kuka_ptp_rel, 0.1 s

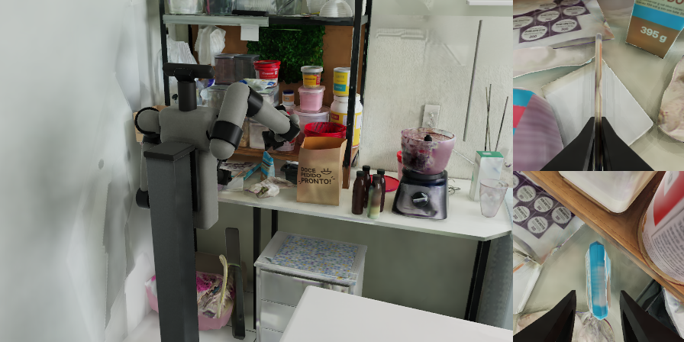R joints -51 19 -40 -74 37 53 -19, 666 -46 177, 44 41 -80, 68 -74 0, 36. L joints 28 8 -13 -130 -8 37 -4, 526 96 54, 88 -18 -45, -20 -98 0, 5. Torso joints 699. Base. Camera -1314 -802 838, 87 36 -34, 38 -92 0

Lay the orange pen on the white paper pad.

R: PTP_REL {A1 0.43, A2 -1.80, A3 -0.05, A4 3.06, A5 -2.18, A6 -1.77, A7 -1.06}
R: GRIP(35.6)
L: PTP_REL {A1 -0.46, A2 -0.35, A3 0.45, A4 1.86, A5 0.00, A6 -1.28, A7 -0.27}
L: GRIP(0.0)
